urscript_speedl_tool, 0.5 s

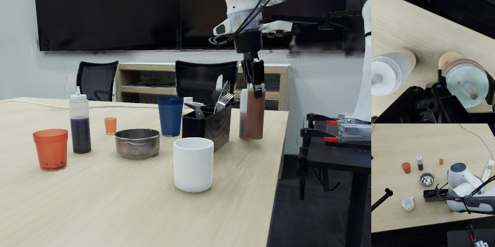R 194 105 886, 20 98 1, 7 0 -100, 41. Camera 257, 0 21 98, 100 0 0

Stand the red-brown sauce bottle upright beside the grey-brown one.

speedl(in_tool([0.000, 0.000, 0.003, 0.00, 0.00, 0.00]), a=5)
rq_move(252)
